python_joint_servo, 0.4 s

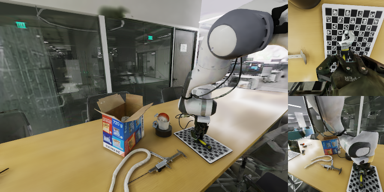R joints 23 39 -35 -125 45 151 130, 511 -144 23, 0 0 -100, 5 -100 0, 44. Camera 65 431 531, 88 -38 -29, -41 -91 -3
arm.servo_j([0.404, 0.680, -0.607, -2.188, 0.779, 2.641, 2.273])
arm.gripper.move(0.044)

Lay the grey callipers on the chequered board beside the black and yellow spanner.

arm.servo_j([0.420, 0.659, -0.629, -2.197, 0.751, 2.621, 2.288])
